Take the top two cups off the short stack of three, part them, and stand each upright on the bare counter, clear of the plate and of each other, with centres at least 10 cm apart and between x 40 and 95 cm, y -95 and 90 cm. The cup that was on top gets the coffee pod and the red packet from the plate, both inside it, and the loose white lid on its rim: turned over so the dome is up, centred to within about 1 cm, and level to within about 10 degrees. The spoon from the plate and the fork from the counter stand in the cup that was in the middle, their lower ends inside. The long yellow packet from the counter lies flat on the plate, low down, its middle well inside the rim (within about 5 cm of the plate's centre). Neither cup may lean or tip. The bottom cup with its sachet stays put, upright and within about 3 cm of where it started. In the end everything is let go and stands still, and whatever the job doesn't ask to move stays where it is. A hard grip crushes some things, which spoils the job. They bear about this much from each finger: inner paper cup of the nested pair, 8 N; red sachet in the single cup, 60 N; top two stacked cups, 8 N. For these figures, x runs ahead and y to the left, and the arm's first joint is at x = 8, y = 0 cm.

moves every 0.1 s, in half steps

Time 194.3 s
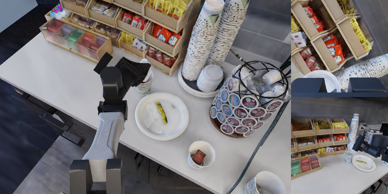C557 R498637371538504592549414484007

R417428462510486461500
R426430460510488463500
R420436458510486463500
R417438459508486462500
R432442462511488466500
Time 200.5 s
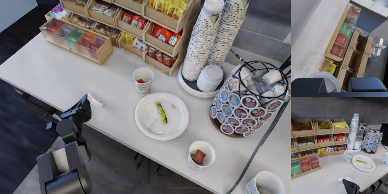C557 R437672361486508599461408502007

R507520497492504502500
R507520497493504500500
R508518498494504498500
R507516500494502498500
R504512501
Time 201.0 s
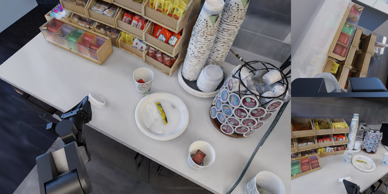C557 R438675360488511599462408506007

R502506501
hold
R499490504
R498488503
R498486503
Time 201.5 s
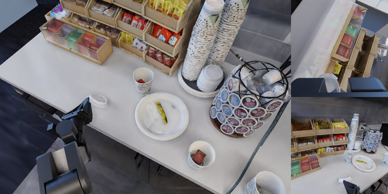C557 R438676360489514598461408508007

R496488502
R498488503
R496486502
R498486503
R496486502
R498486503
R498486503
R499488502
R499490502
R496494499501500503514
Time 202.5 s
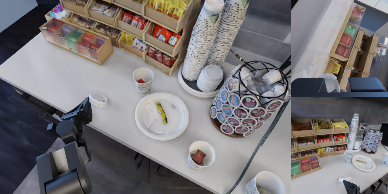C557 R438676360488512599462408507010

R492500497497500505510
R487508494490502515508
R484514492482504524500
R477522487474508531507
R472522484469510535500
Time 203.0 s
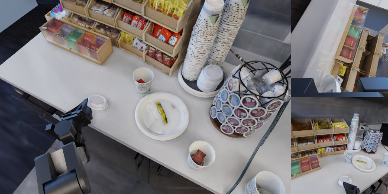C557 R436681359488519598470406514022

R475512483467516538500
R480502484465520542500
R484492484467524543500
R483492482468526544500
R475494466469528542500
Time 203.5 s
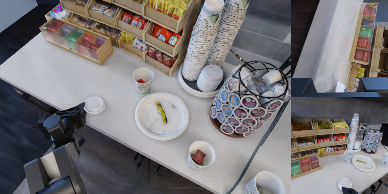C557 R431686357492535593493406534023

R466496451469528542500
R478474454477522530500
R495446468487516520500
R522430486491518525500
R540422498492522533500
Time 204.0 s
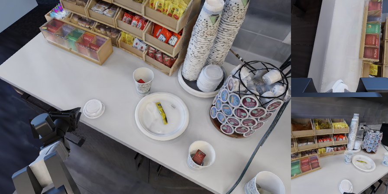C557 R427685351494545589510412545023

R545428504493526543500
R552438508492526552500
R545454504488526554528
R534468496485522555528
R519474489484520557515
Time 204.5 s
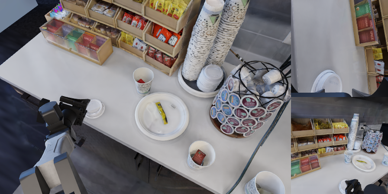C557 R436680354498548588540420545052

R511476483484520557500
R508476481483522558500
R509476479483522558500
R510478478483522558500
R508480477481522557500
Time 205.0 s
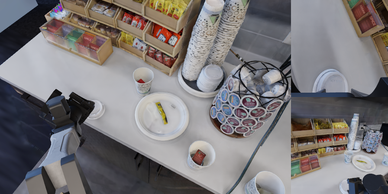C557 R438682352494554584568440543050

R508480477481522557500
R507480476481522557500
R506480473481522557524
R506482473478522558525
R504486469478522558513
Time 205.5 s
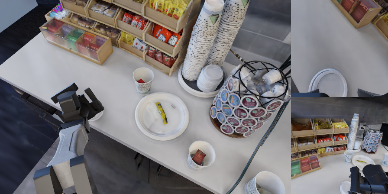C557 R441682352489558581588467535076

R502492468477520557500
R502488468479520553500
R502484468478518550500
R500480468483512537500
R497476472488508525500
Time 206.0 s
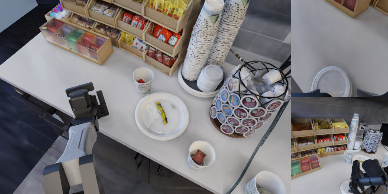C557 R442685350483562577596493526074

R495472475492504516500
R494470477495502511500
R498470477496502509500
R500470478497502508500
R501472481498502506500
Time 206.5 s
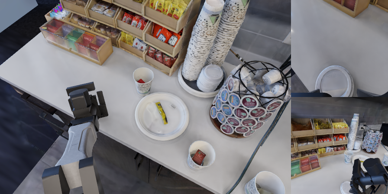C557 R441682349481562576597498525074

R502486487
R504504491
R504518491494500498500
R504518493494500498500
R504512498
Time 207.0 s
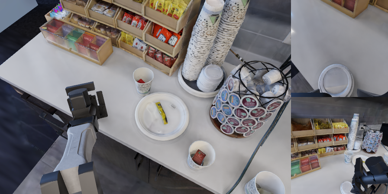C557 R441680347480563575597500525074

R502506504
R502504504
R499504504
R499504504
R499504504
R499504504
R498504503
R498504503
R499504504
R498504503
R498504503
R498502503
R499500504
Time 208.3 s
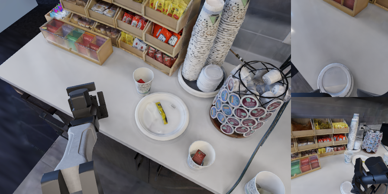C557 R442681347481564575597500525074

R499498504
R499496504
R499494504
R498494503
R494496506
R488498507
R483500508
R482500509
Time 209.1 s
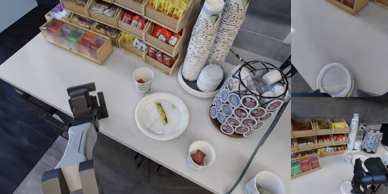C557 R442682347481564574597500525074

R486496510
R487492508
R488490507
R488488507
R488488507
R489490505
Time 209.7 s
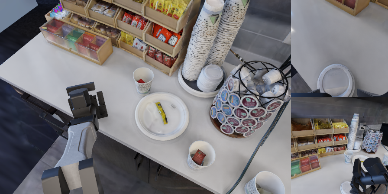C557 R441682348480564575597500525074

R492494502
hold
hold
R504500501
R504500501
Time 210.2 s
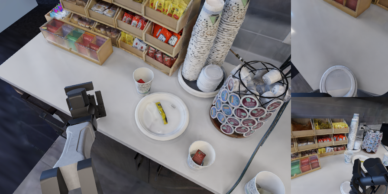C557 R439682348480563575597500525074

hold
hold
R500508500
R498516499
R498522499
R501530496
